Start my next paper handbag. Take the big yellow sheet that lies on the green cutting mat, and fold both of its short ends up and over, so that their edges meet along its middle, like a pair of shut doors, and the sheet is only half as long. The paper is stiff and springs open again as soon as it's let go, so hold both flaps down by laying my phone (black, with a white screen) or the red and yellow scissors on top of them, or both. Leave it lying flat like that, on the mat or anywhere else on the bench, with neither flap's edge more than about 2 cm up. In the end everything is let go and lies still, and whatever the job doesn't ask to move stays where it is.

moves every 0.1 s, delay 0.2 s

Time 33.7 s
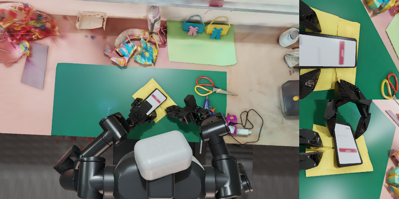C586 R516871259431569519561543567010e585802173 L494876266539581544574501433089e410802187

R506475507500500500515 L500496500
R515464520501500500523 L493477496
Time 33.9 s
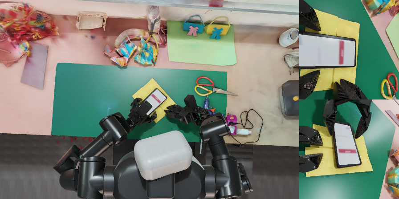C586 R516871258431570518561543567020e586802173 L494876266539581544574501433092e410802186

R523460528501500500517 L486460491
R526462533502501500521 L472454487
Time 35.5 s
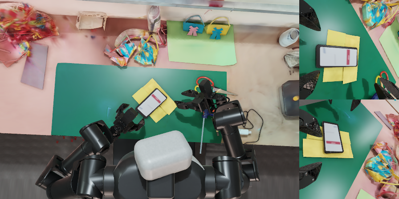C586 R529849273431570519561543567060e593802188 L478853257539581544574501433092e397791176

hold
hold
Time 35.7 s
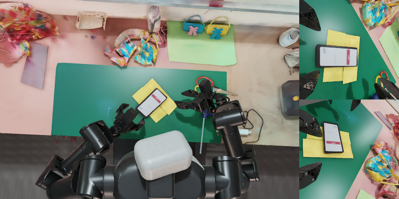C586 R529849273431570519561543567060e593802188 L478853257539581544574501433092e397791176

hold
hold
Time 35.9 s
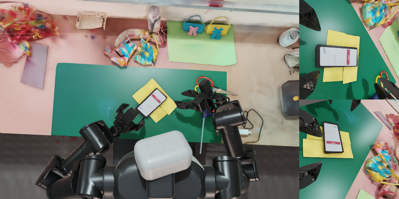C586 R529849273431570519561543567060e593802188 L478853257539581544574501433092e397791176

hold
hold
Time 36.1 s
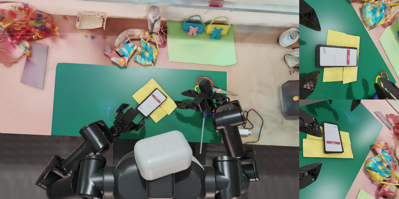C586 R529849273431570519561543567060e593802188 L478853257539581544574501433092e397791176

done
